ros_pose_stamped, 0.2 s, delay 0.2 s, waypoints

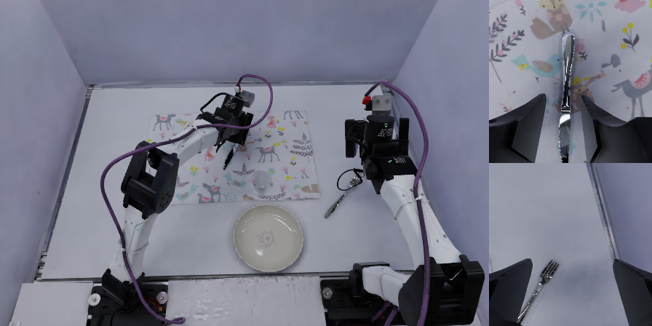R 342 -358 208, 78 -37 -50, -23 -92 31, 90. L 493 13 49, 61 -27 -74, -41 -91 0, 42. Camera -164 11 949, 52 -2 -85, -3 -100 1
right_pose: {position: {x: 0.3423, y: -0.3584, z: 0.2083}, orientation: {x: 0.867, y: -0.031, z: 0.458, w: 0.195}}
right_gripper: {position: 0.0896}
left_pose: {position: {x: 0.4929, y: 0.0126, z: 0.0490}, orientation: {x: 0.914, y: -0.194, z: 0.350, w: 0.073}}
left_gripper: {position: 0.0415}

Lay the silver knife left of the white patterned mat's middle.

right_pose: {position: {x: 0.3424, y: -0.3584, z: 0.2084}, orientation: {x: 0.867, y: -0.031, z: 0.458, w: 0.195}}
left_pose: {position: {x: 0.4851, y: 0.0145, z: 0.0284}, orientation: {x: 0.915, y: -0.201, z: 0.342, w: 0.073}}
left_gripper: {position: 0.0408}
